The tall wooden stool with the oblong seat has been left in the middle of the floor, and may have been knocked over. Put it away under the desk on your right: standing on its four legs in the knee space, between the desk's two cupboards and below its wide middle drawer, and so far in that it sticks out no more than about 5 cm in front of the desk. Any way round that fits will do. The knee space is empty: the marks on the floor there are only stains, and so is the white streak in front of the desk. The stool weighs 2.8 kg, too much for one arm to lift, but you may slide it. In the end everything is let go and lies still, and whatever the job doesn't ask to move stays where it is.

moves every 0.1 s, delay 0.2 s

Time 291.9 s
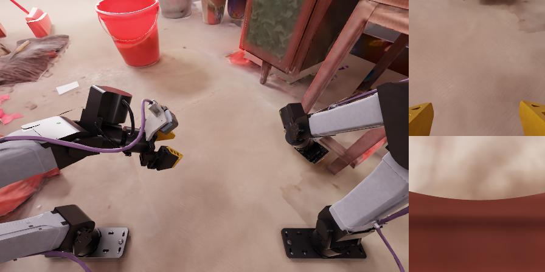C551 R600637348564570531547496412071 L482600322577557526535495407069

R537472518519505493500
R534469516519506493500
R534467515520507493500
R535467515520507493500
R537467516520507492500
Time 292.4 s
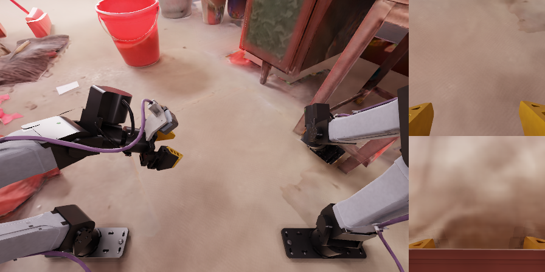C551 R611637348563570533549496413071 L482600322577557526535495407069

R543465517522507491500
R543466519522506491500
R544463519522506490500
R546464521523505490500
R546462520523506489500
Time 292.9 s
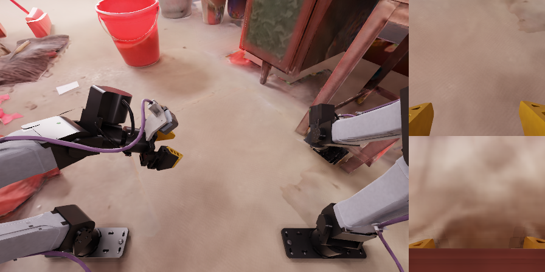C551 R614637348564569534550496414071 L482600322577557526535495407069

R545461522524505489500
R555460525526506488500
R557463526526504488500
R548463526524505488500
R546462526525506488500
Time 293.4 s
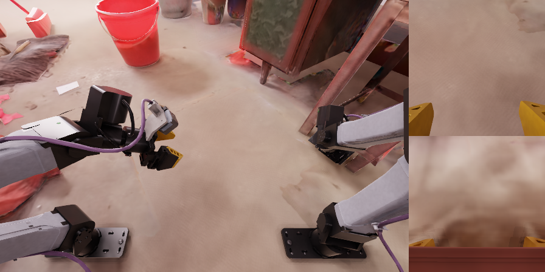C551 R618637348565568536552496414071 L482600322577557526535495407069

R548463528525504488500
R500500500500500500500
R500500500500500500500
R501499499
hold
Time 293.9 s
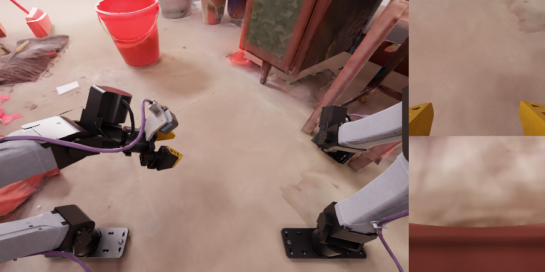C551 R620637348567566535551494414071 L482600322577557526535495407069

hold
R501493501505501500500
R504487503508502499500
R508482505510502498500
R511478507513503497500
R515474510515503496500
R517471513517504495500
R523468516520504494500
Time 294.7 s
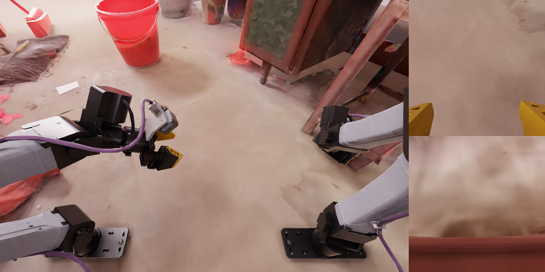C551 R621637348567566534550494414071 L482600322577557526535495407069

R528465519523505494500
R531465520522505493500
R533464520522506493500
R536464520522507492500
R539464520522507492500
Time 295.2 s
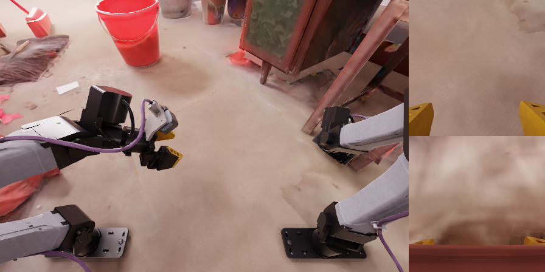C551 R622637348566566537552496415071 L482600322577557526535495407069

R544462522523507491500
R546463522522507491500
R547464524522506491500
R549463524523507491500
R550464526523506491500
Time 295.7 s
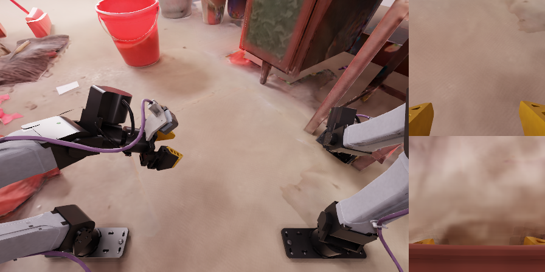C551 R625637349566565538553496415071 L482600322577557526535495407069

R549465526522506491500
R554464526523507491500
R554466529523505491500
R554465526523507492500
R551466528522505492500
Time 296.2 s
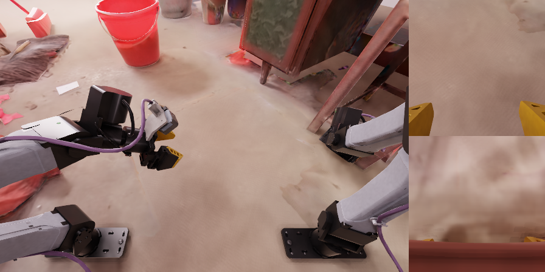C551 R629637350568563539553496415071 L482600322577557526535495407069

R559465529524505492500
R558467531523503492500
R548468524521504493500
R541469522520504493500
R542469520521505494500
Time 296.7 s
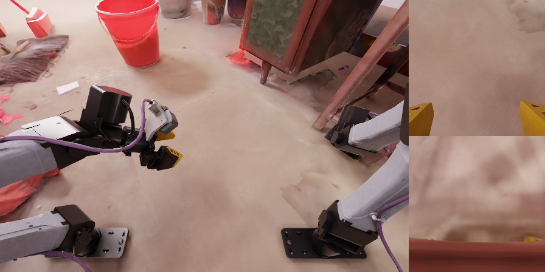C551 R636636354569559541553496415071 L482600322577557526535495407069

R538469522521504494500
R535471520520504495500
R538471519520505496500
R500500500500500500500
R500500500
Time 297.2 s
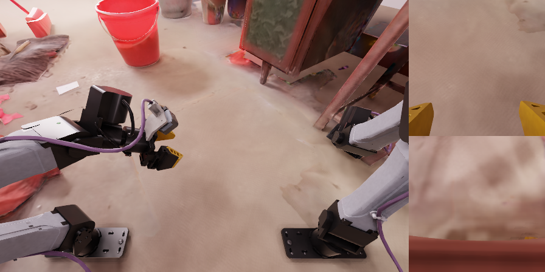C551 R638636355570558541553496415071 L482600322577557526535495407069

R504499499
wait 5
R491497494
R480495488
R469489480
R462483475
R465478478503500499500
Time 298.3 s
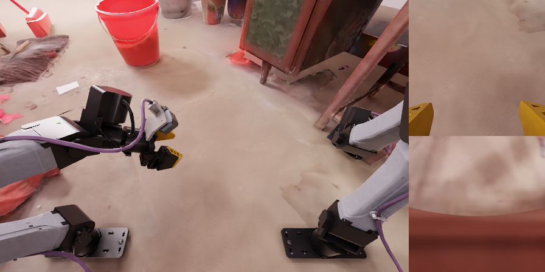C551 R636636353571559539552494415071 L482600322577557526535495407069

R464471476504501499500
R460468472
R456464468
R457464465
R472482469497503501500
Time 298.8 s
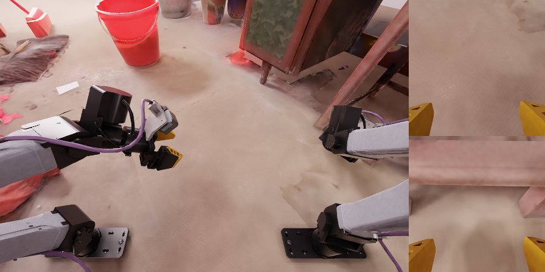C551 R621625345570557543554497416071 L482600322577557526535495407069

R488496476496504501500
R499503486496504500500
R501499494
R500496499
R500495501
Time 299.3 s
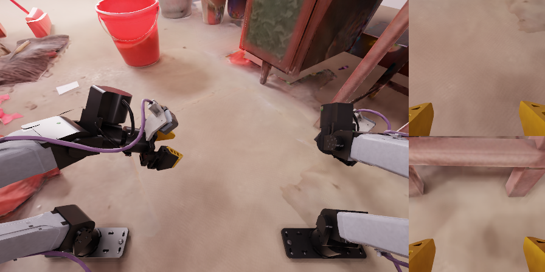C551 R612619337570558541553494416071 L482600322577557526535495407069

R500495502
R500495502
R500495502
R500495502
R500496502
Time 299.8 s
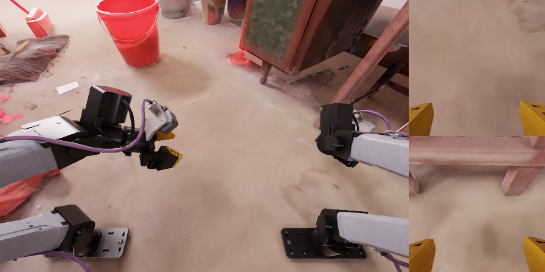C551 R612619337571558539552494415071 L482600322577557526535495407069

R500497502
R500499502
R500499502
R500499502
R500499502
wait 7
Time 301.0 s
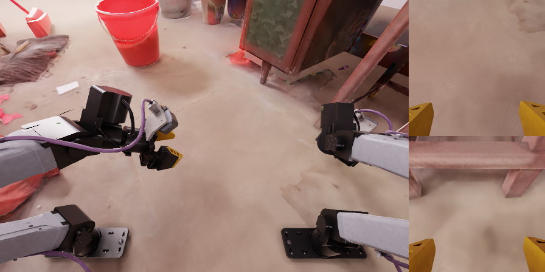C551 R612618337571557540552495415071 L482600322577557526535495407069

hold
hold
hold
hold
hold
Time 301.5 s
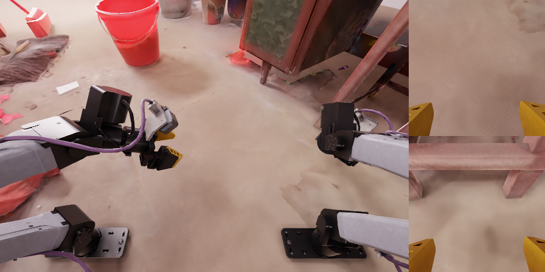C551 R612618337571557541552496415071 L482600322577557526535495407069

hold
hold
hold
hold
hold
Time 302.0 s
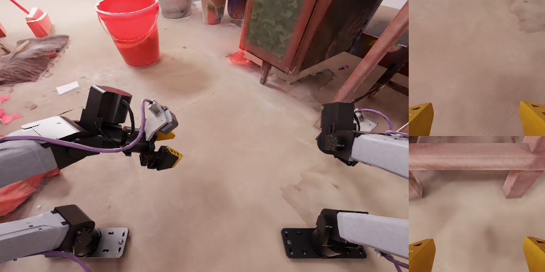C551 R612618337571557541552496415071 L482600322577557526535495407069

done
